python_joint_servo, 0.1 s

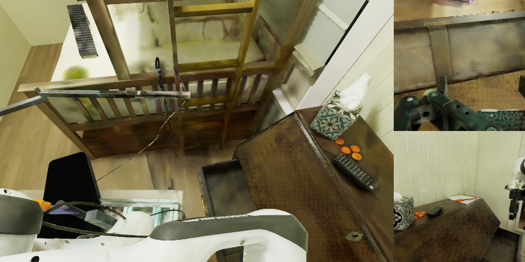R joints 4 -34 -9 -154 9 116 -15, 336 19 282, -8 24 -97, -12 96 25, 87. Camera 154 9 950, 0 56 -83, 100 0 0
arm.servo_j([0.069, -0.591, -0.163, -2.679, 0.162, 2.024, -0.255])
arm.gripper.move(0.087)

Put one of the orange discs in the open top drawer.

arm.servo_j([0.083, -0.569, -0.153, -2.660, 0.172, 2.035, -0.249])
arm.gripper.move(0.051)
